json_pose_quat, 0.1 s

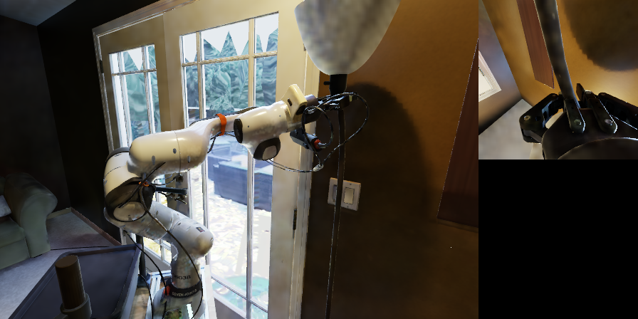R 495 -172 818, 97 -1 26, 0 100 4, 16. Camera 30 -791 813, 21 95 -25, 98 -22 0
{"arm": {"position": [0.495, -0.172, 0.818], "rotation": [0.793, 0.016, 0.608, 0.011], "gripper": 0.016}}

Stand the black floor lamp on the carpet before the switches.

{"arm": {"position": [0.501, -0.168, 0.788], "rotation": [0.778, 0.012, 0.628, 0.011], "gripper": 0.055}}
